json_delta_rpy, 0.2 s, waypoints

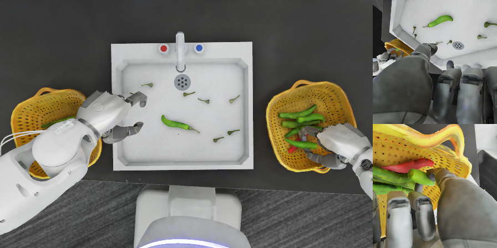R 366 -326 58, -19 33 -92, -98 -11 16, 17, tips -44 -81 194, -42 -105 193, -24 -75 101, -4 -76 95, 16 -83 86. L 444 118 156, -3 -37 -93, 100 -9 0, 36, tips -47 71 200, -45 114 199, -21 73 101, -1 75 98, 17 80 87. Camera 435 -1 856, -2 1 -100, 1 -100 -1

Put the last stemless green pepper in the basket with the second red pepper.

{"right": {"position": {"x": 0.1, "y": -0.2, "z": -13.6}, "rotation": {"roll": 0.7, "pitch": -0.7, "yaw": 0.2}, "grip": 0.20, "ring": {"ring_x": 0.0, "ring_y": 0.1, "ring_z": 0.1}}, "left": {"position": {"x": 0.2, "y": 0.2, "z": 0.2}, "rotation": {"roll": -0.1, "pitch": 0.0, "yaw": 0.1}, "grip": 0.39, "thumb": {"thumb_x": 0.5, "thumb_y": 1.2, "thumb_z": -0.4}, "index": {"index_x": 0.2, "index_y": -0.6, "index_z": -0.2}, "middle": {"middle_x": 0.0, "middle_y": 0.1, "middle_z": -0.1}}}
